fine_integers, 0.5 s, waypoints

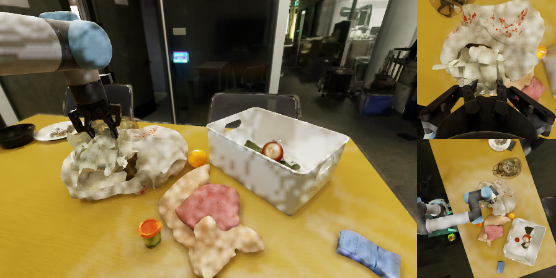R 498 141 204, 3 -6 -100, 51 -86 6, 39. Camera 116 -335 470, 81 33 -48, 36 -93 -3
49822,14057,20363,29682,8179,237,3881

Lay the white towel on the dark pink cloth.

52515,-300,24436,30513,3876,147,7
